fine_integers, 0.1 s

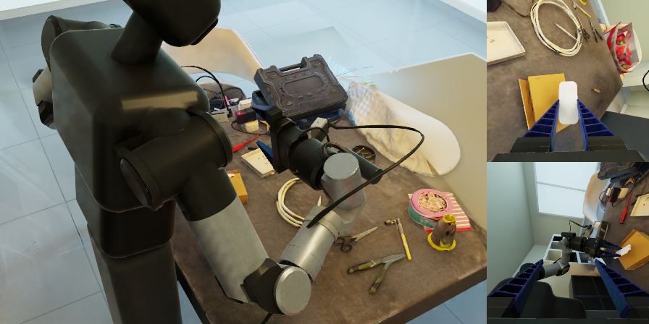R 293 29 316, -2 100 -5, 14 -4 -99, 103. L 255 163 92, 28 -67 -68, -44 -72 53, 37. Camera -250 -803 1019, 40 66 -63, 86 -52 0
29288,2866,31561,-16119,-1284,-940,10313,25452,16283,9228,23576,-4255,5618,3669

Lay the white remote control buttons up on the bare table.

28844,3131,30742,-16698,-1611,-1358,10294,25684,16112,10290,22917,-2683,4718,0
